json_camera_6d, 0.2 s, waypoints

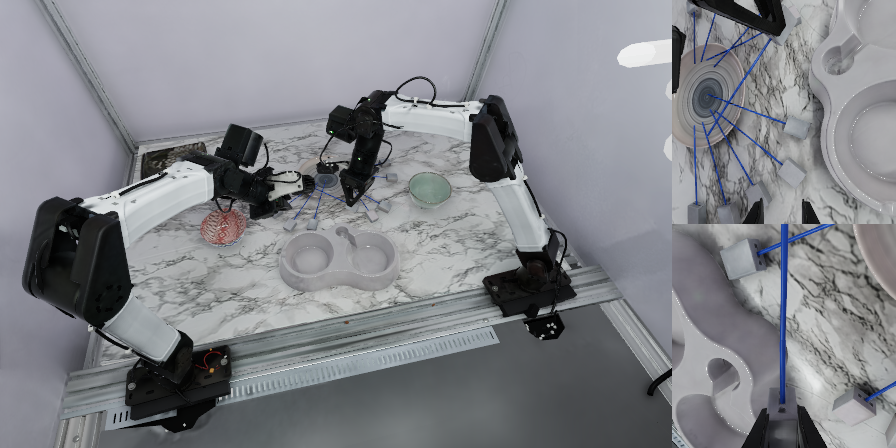R 40 -59 892, -21 79 58, 44 -45 78, 15. L -114 -48 809, 49 19 85, 14 95 -28, 22. Camera 768, 0 -60 -80
{"right": {"position": [0.040, -0.059, 0.892], "rotation": [-0.871, -0.420, 0.256, 0.444, -0.448, 0.776], "gripper": 0.015}, "left": {"position": [-0.114, -0.048, 0.809], "rotation": [0.862, -0.254, -0.438, 0.135, 0.949, -0.284], "gripper": 0.022}}

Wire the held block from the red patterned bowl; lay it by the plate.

{"right": {"position": [0.072, -0.088, 0.922], "rotation": [-0.907, -0.406, 0.116, 0.360, -0.599, 0.716], "gripper": 0.000}, "left": {"position": [-0.138, -0.027, 0.801], "rotation": [0.859, -0.416, -0.300, 0.297, 0.880, -0.370], "gripper": 0.022}}
